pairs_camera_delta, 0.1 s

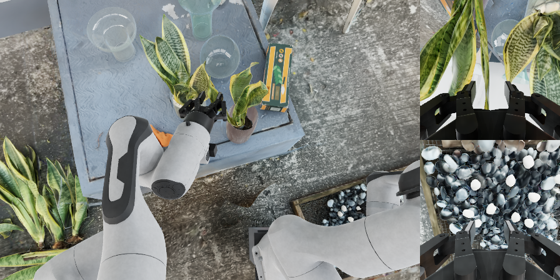R 637 326 1188, -8 30 95, 27 92 -27, 42. L 2 -122 816, 28 -69 67, -95 -9 30, 42. Camera 1406, -2 -26 -96

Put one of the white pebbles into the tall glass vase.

R: position x=+1 y=+15 z=+41 rotation rx=+0.6 ry=-0.1 rz=-0.2 grip=-2 | L: position x=+0 y=+3 z=-2
